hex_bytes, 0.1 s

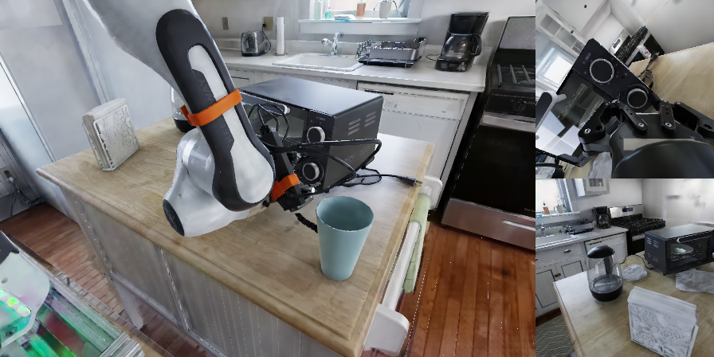R 90 344 573, 74 16 65, 35 74 -57, 62. Camera 415, -2 53 85, 100 4 0

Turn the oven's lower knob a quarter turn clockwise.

8107ED7828008008004C1
